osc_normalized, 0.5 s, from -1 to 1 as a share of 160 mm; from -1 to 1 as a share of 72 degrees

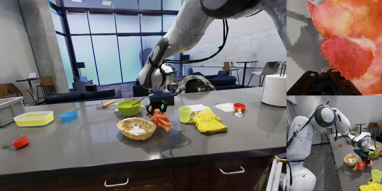R 604 -108 41, 0 0 -100, 54 84 0, 46. Camera 107 413 387, 74 -62 -26, -66 -75 -7

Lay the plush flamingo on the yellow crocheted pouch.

[-0.445, -0.476, 0.507, 0.001, 0.001, -0.201, 0.84]
